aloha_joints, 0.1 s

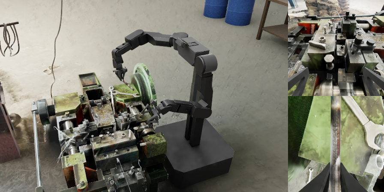R joints -82 47 97 -68 -12 75 -8, 469 -300 65, -9 31 -95, 94 33 2, 16. L joints -1 -5 3 113 6 0 -42, 445 249 75, 94 3 -34, 4 -100 2, 100. Camera 871 1506 1155, -26 -78 -56, -95 32 0
[-0.013, -0.092, 0.047, 1.965, 0.111, 0.007, -0.728, 1.00, -1.431, 0.826, 1.688, -1.181, -0.201, 1.308, -0.133, 0.16]

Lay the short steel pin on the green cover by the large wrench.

[-0.013, -0.092, 0.047, 1.965, 0.111, 0.007, -0.728, 0.99, -1.409, 0.786, 1.740, -1.137, 0.132, 1.258, -0.527, 0.00]
